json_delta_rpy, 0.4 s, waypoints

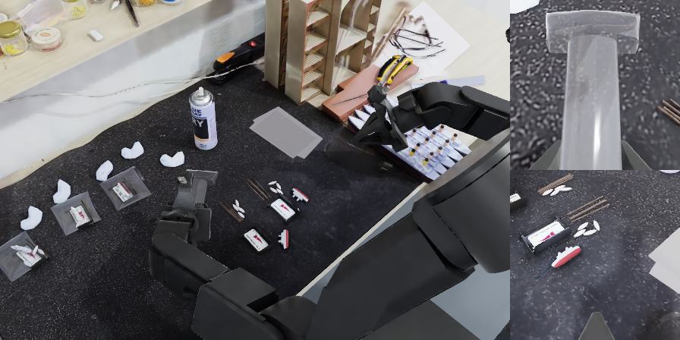R 347 -60 129, 53 62 -58, 76 -66 0, 0. L 513 255 20, 52 -62 -59, -77 -64 0, 31. Camera -66 626 920, 48 -45 -75, -69 -72 0

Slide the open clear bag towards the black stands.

{"right": {"position": {"x": 0.0, "y": 0.0, "z": 0.1}}, "left": {"position": {"x": 8.8, "y": -11.3, "z": 5.7}, "rotation": {"roll": -1.2, "pitch": -1.6, "yaw": -0.6}, "grip": 0.20}}
